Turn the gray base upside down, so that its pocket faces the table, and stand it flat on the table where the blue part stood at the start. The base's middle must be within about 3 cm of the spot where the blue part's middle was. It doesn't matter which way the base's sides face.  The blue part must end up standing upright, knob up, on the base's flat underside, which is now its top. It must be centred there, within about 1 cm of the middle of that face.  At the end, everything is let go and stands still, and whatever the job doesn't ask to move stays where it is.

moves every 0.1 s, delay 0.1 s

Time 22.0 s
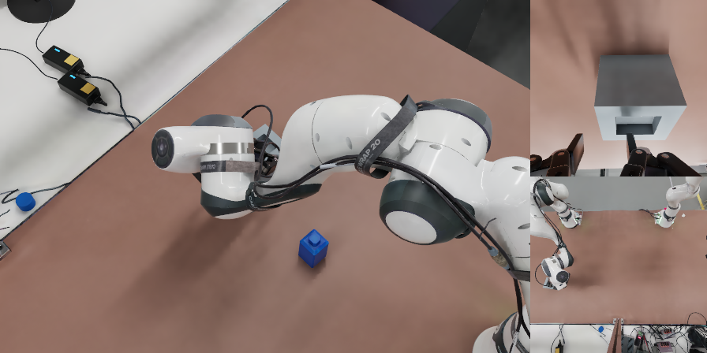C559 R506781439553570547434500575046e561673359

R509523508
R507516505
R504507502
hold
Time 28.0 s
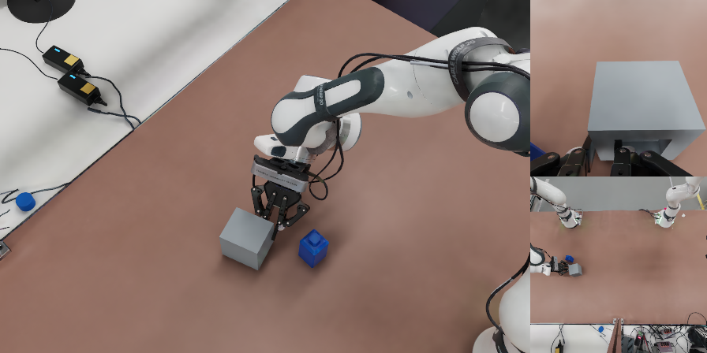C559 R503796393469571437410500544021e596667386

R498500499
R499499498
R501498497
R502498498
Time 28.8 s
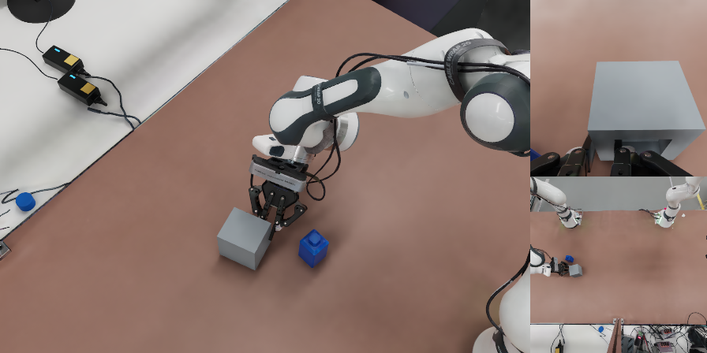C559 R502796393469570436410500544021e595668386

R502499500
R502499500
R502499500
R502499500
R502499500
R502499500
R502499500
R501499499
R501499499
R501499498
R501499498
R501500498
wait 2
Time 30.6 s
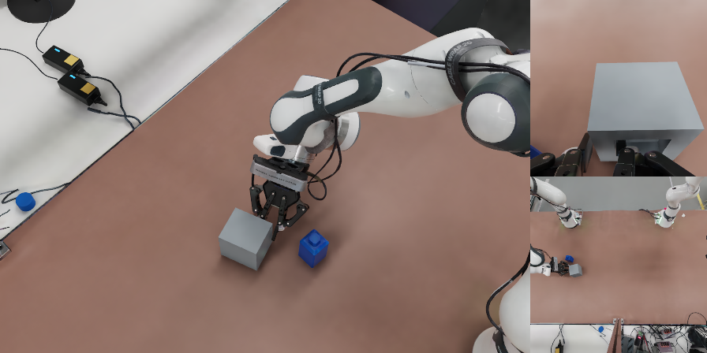C559 R503796393469571436410500544034e596667386

R502494506
R505488512
R509476519
R512466524
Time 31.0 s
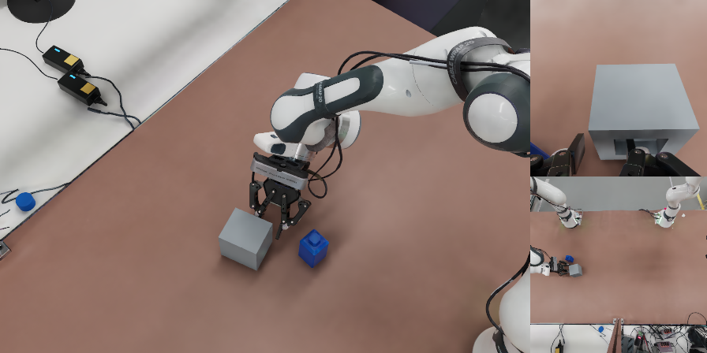C559 R503794394469571437410500544044e596666385

R509465523501508496500
R505469519502514492500
R502475510503520489500
R502481503504522487500
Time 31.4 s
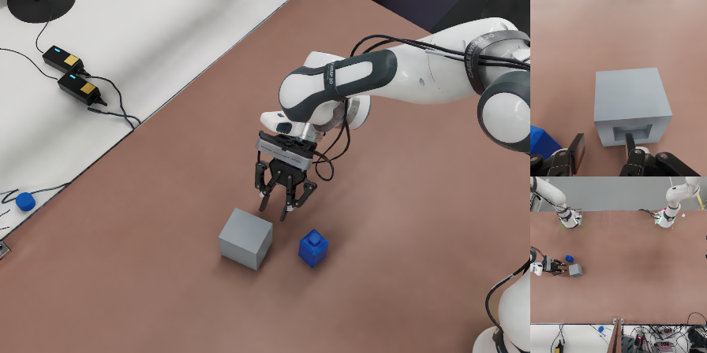C559 R505784401467572440414503551044e599660381

R502486500505524486500
R501487498506524485500
R498488497506524485500
R496488497506524486500
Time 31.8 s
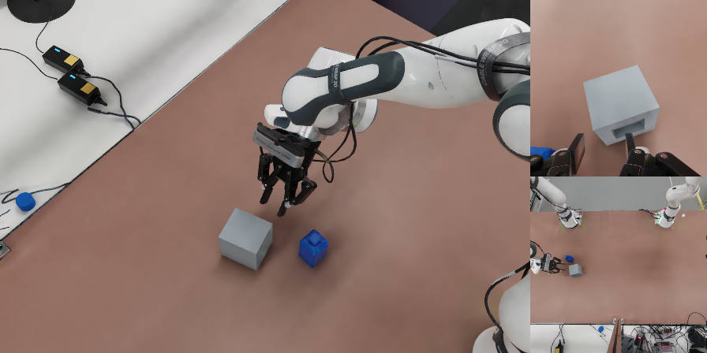C559 R505779401464579450429512570044e600653372

R494489497506524486500
R493491497506525486500
R491493496506525486540
R489495495507524487540
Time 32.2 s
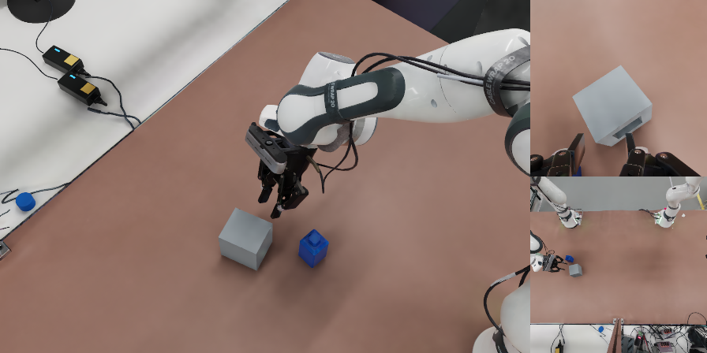C559 R503775399466586463451517585044e599647363

R489497495507524486540
R490499496507523486530
R490500498507523485519
R489501499507522485507
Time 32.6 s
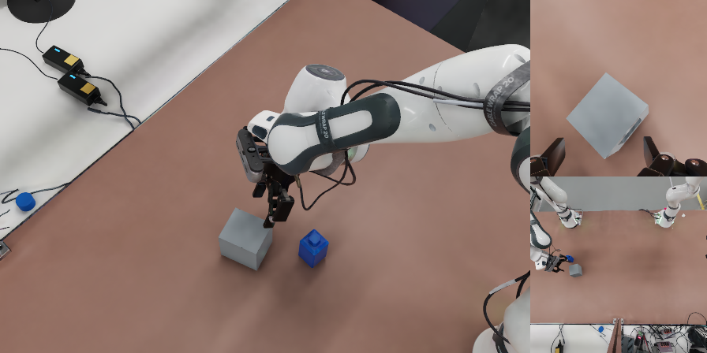C559 R500774395470592475477519595083e597644356

R489502499507522486500
R487503499507522486500
R486503499507523486500
R485503500507523487500
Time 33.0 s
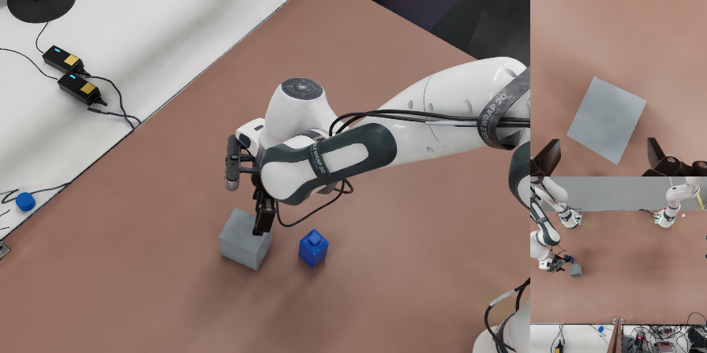C559 R497775392480597485503516599087e594644352

R483504501507522487500
R482506502507522487500
R483511503506520487500
R483516505505517488500
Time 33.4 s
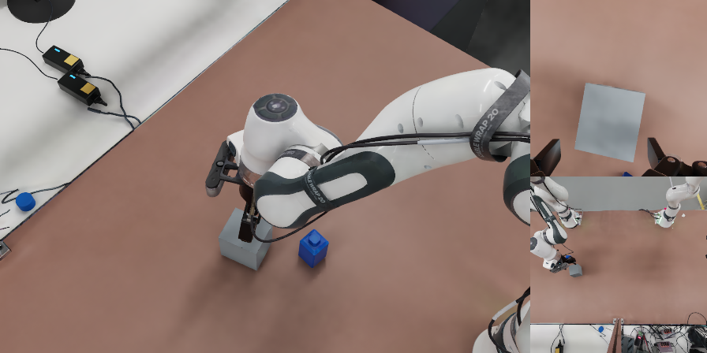C559 R495775389490599494529508595087e590644349

R484520507504514490500
R485520509503509492500
R487520511503505495500
R488519512503502496500
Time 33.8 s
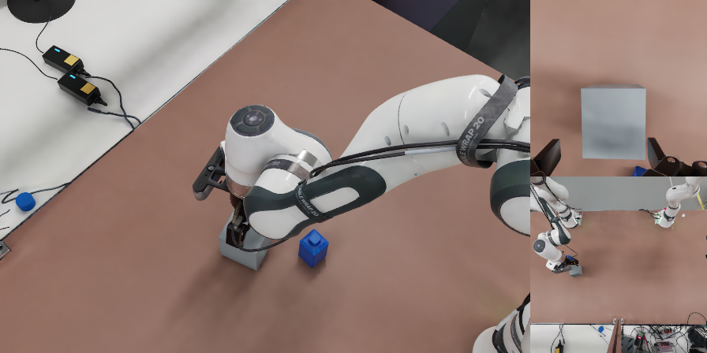C559 R494777388497600497543504590087e587646349

R490519512503500497500
R490519511503499498500
R489517510503499498500
R488514510503499498500
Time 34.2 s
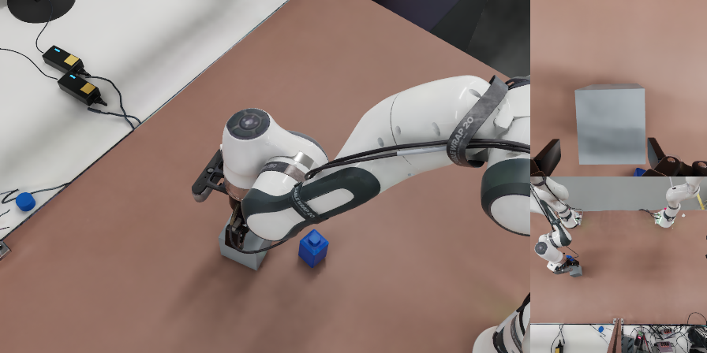C559 R494780388499600497545503589087e585647350

R487512510503499499500
R487510511503498499500
R488510511503498499500
R488510511503498499500
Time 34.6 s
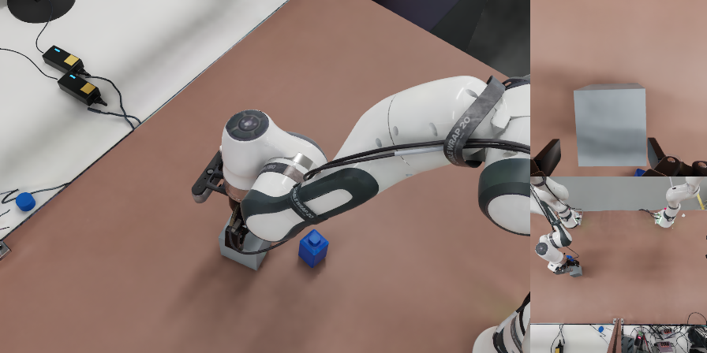C559 R494781388499600497545503589087e584648350

R489510509
R491509506
R494505503
R498501501
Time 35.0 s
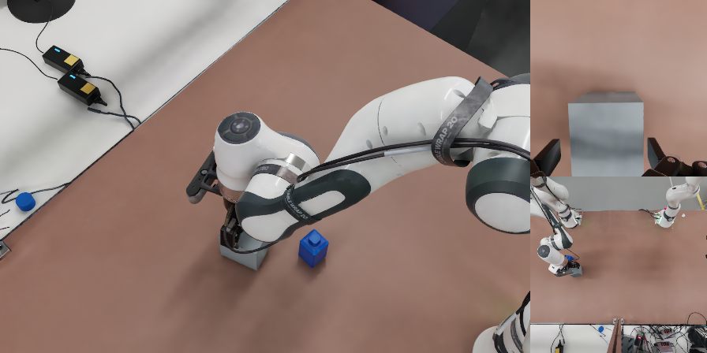C559 R491783390500600499544500590087e581650352

R501498500
R502496500
R503496499
R503496499
R503496499
R503496499
R503496499
R504497499
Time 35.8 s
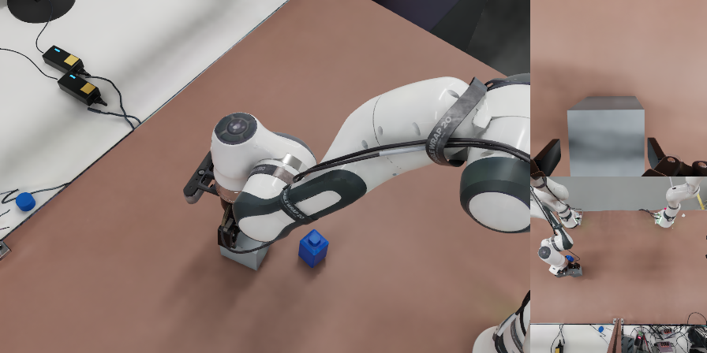C559 R490784391500600500544500590087e580651353

R504498498
R505500498
R505501498
R503501498
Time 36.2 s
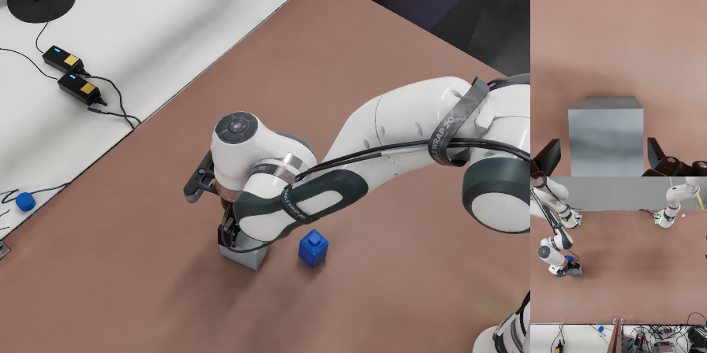C559 R490783391500600500544500590087e581650352

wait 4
R499503500
R499507500
R499512500
R497517501
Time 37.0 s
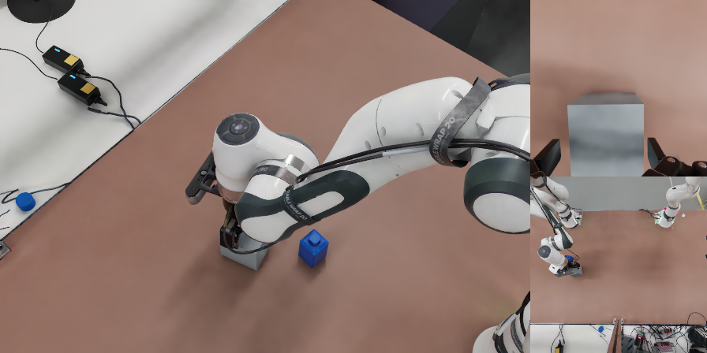C559 R491784390501600500544500590087e581650352

R496521502
R494524503
R493522503
R492518503
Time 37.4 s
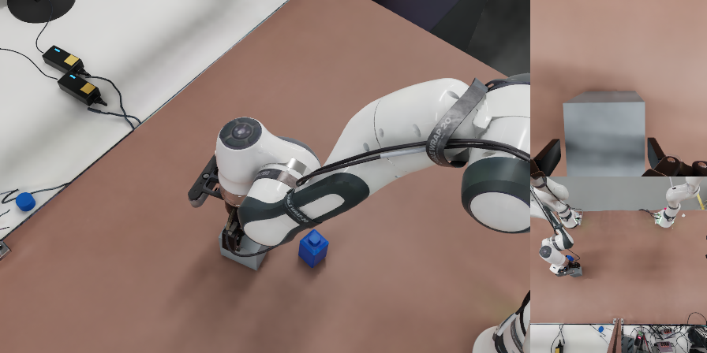C559 R492787390501600500544500590087e581651353

R493512503
R493508502
R494505502
R494504502
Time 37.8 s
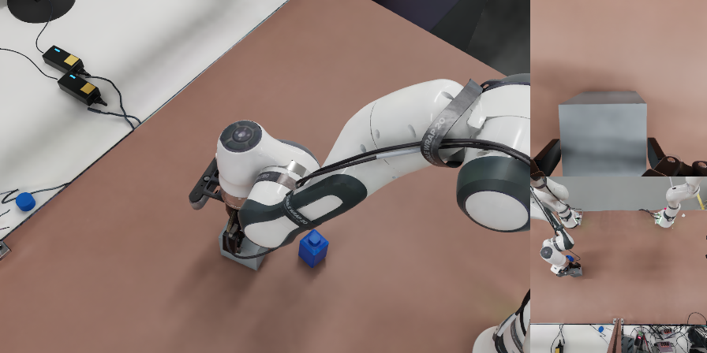C559 R492788390501600499544500590087e580652353

R494504502500500500460
R494504502500500500460
R494504502500500500460
R495505501500500500460
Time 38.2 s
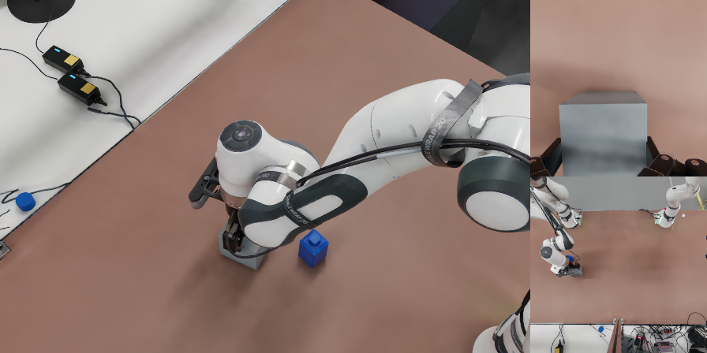C559 R492788390501600500544500590080e580651353

R495499502499500501460
R495492502499500501460
R497487506493502505490
R499481510486503509490
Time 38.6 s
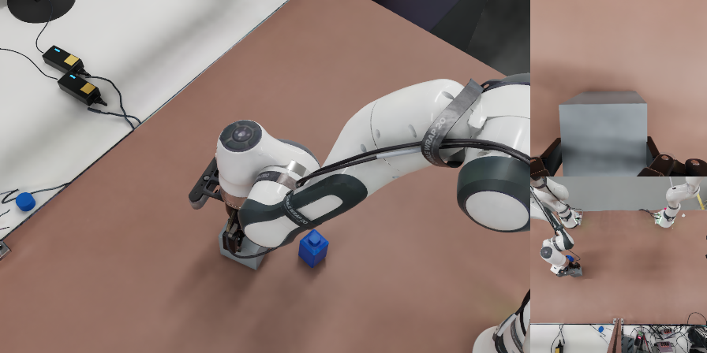C559 R492788390500600499544500590080e580651354

R502478513480504513490
R505476516478504515490
R507476515477504516490
R506477511477504517490
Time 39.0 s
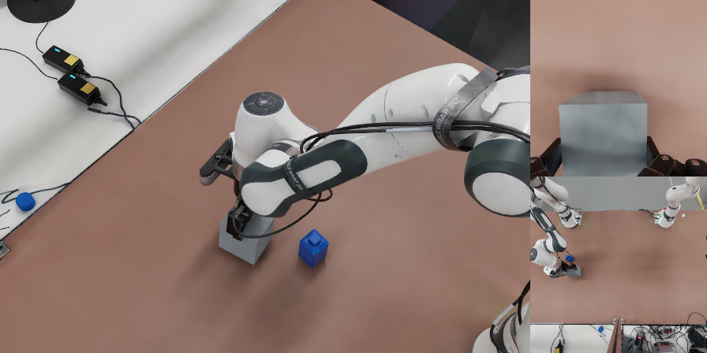C559 R494785395490598484549519585080e585651358

R504478508477503517490
R502479507477503518490
R502482507476503518490
R501486507476504519490
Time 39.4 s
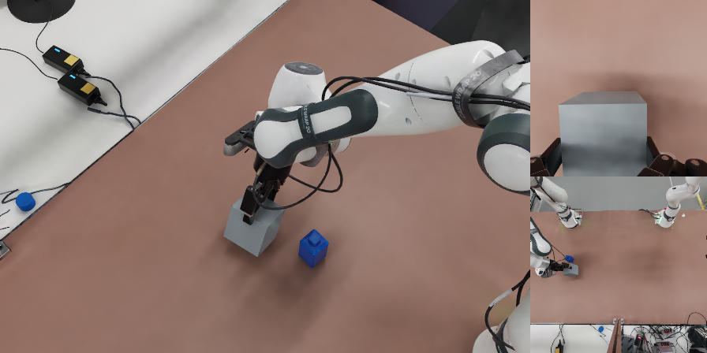C559 R499781398476590464549543576080e591651364

R500493509476504520490
R498499510476505520490
R495504511476505521490
R493506513476506522490
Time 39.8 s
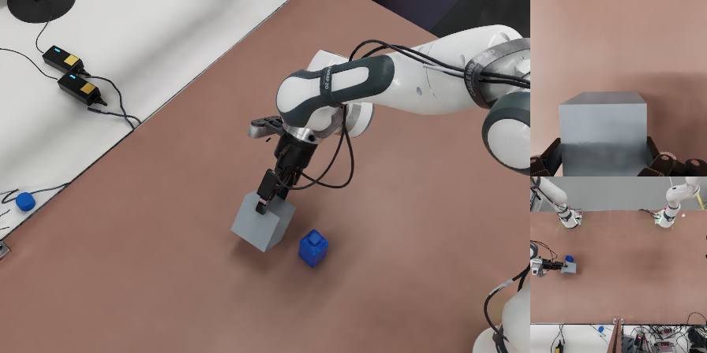C559 R504780400463577448546564561080e596654372

R491507514476506522490
R490507515477506522490
R487502514482505519490
R484501513487505516490
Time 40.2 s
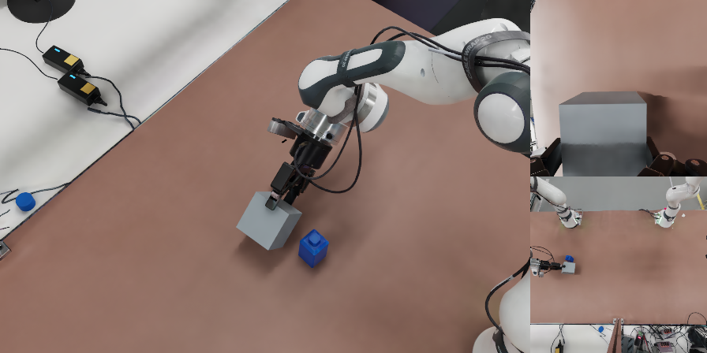C559 R508785402451558435539581543080e600662383

R482498511490504514490
R482496508492503513490
R483494507495503511490
R485496507496503510490
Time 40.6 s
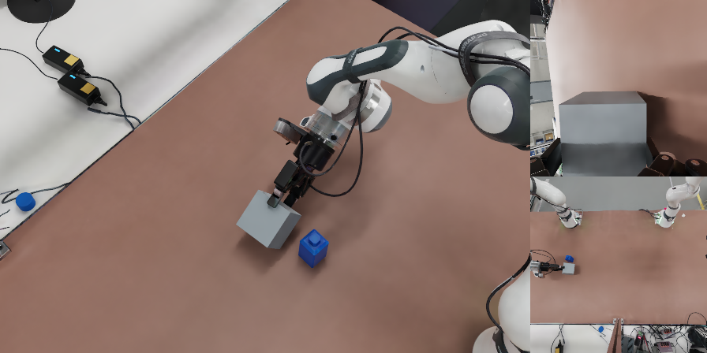C559 R508788404446549431535587534080e601669389

R486498506497503509490
R486500506498503509490
R487502506498503509490
R487504506498503508490
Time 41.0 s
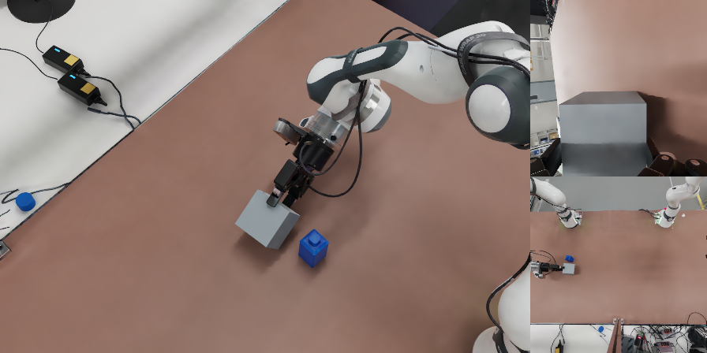C559 R507788404446547430534588533080e601671390

R487504506498503508490
R487504506499503507490
R487503506499503507490
R488503506499503507490
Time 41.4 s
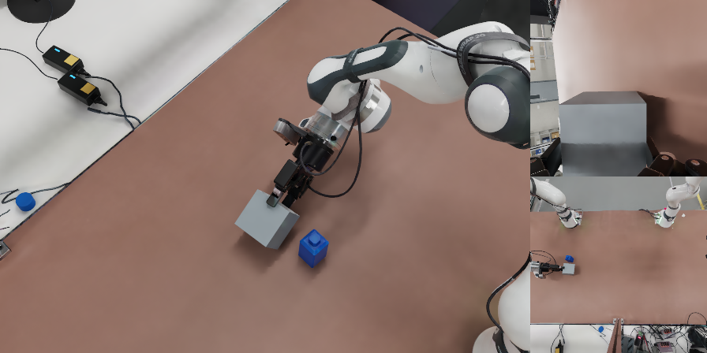C559 R507788404445546430533589533080e601671391

R488503506499503507490
R488503506499503507490
R489503506499503506490
R492502505500503504490
R496501504
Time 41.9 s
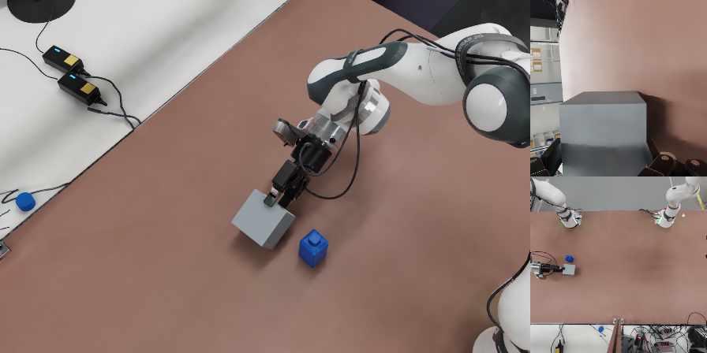C559 R505789404442542430529591531080e601673392

R498500503
R499499502
R499499502
hold
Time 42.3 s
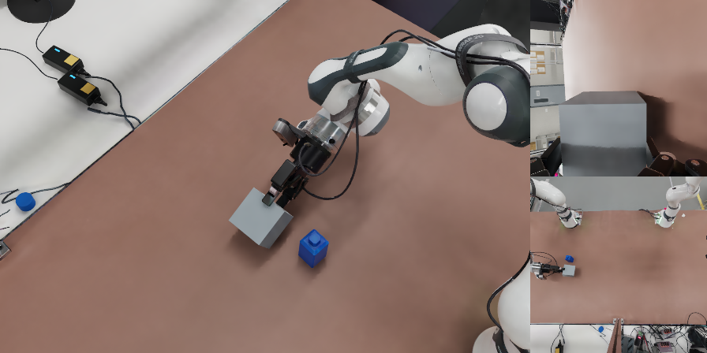C559 R504789405440542431528591531080e602674393

hold
R501500500500500499514
R501501500500500499507
R503505502500500499507
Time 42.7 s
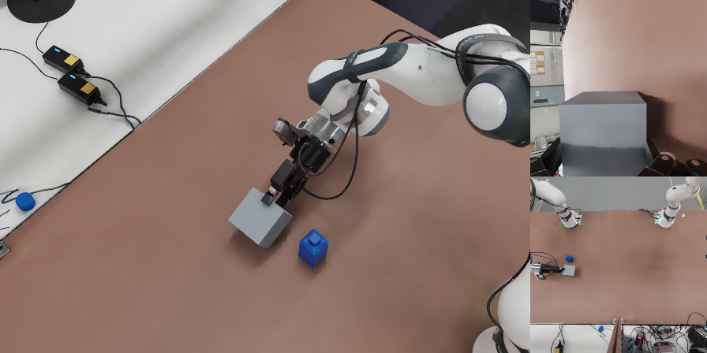C559 R504789405440542431528591531081e602675393

R504508503500500500505
R506506502
R507502503
R507499504
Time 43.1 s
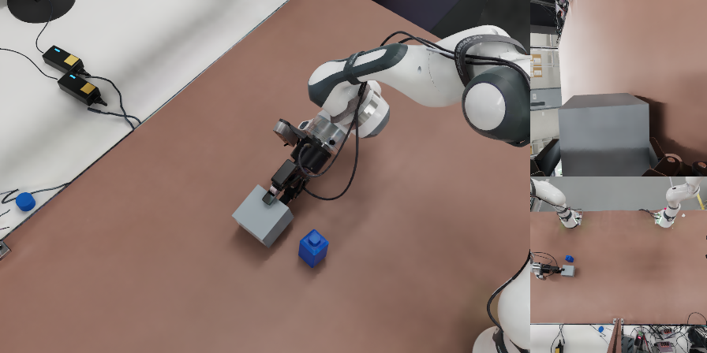C559 R504792407440543433529590531086e602675394

R508496504
R514494510499497501500
R520492516499497501500
R524479518501497498500
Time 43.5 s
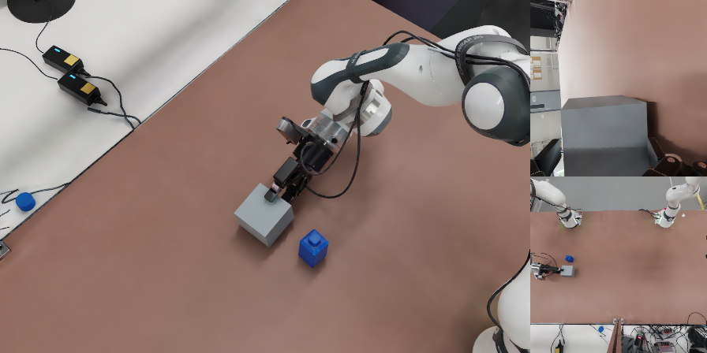C559 R505793410439543434530590531086e602676394

R526468518504497495500
R522459509509496489500
R519453500513497483500
R518451488517497478500
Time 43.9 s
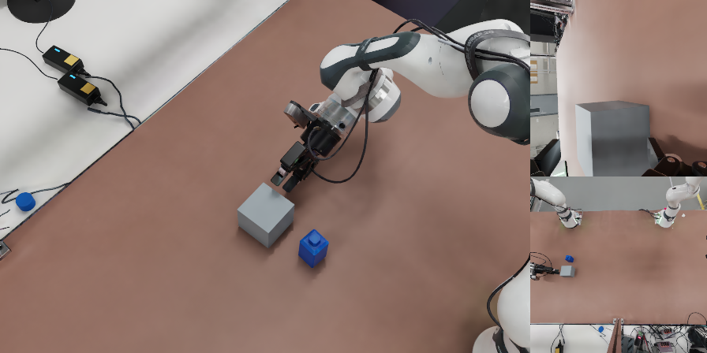C559 R509788418438547437532588535086e604672392

R519454478519498475500
R524463466520499474500
R529471459520500474500
R535483456520501474500
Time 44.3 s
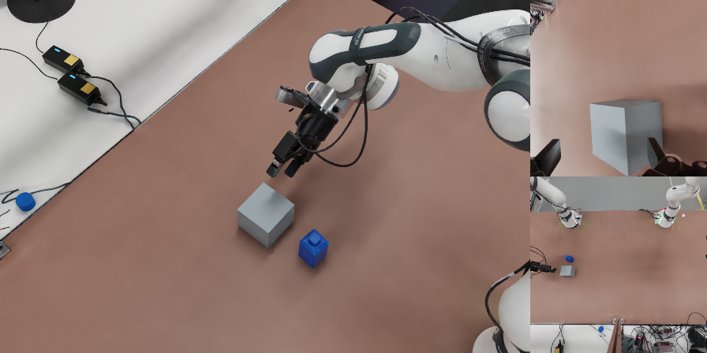C559 R509776416448568448547574549086e602657378

R539490455520501475500
R540494456520502476500
R539495457520502476500
R538494458520502477500
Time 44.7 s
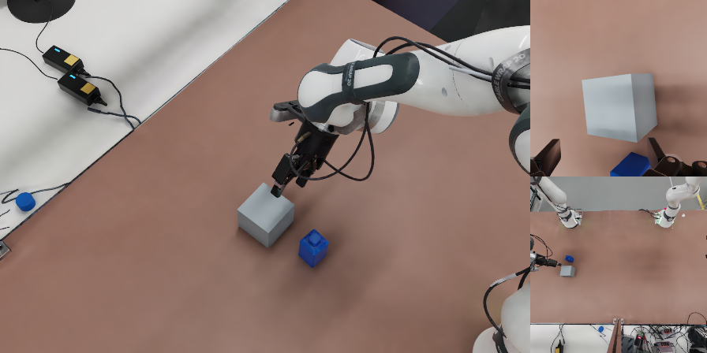C559 R514774406464586464561551560086e601645360

R536492459520502477500
R534491460520503478500
R532491463520503479500
R528491473515502485500
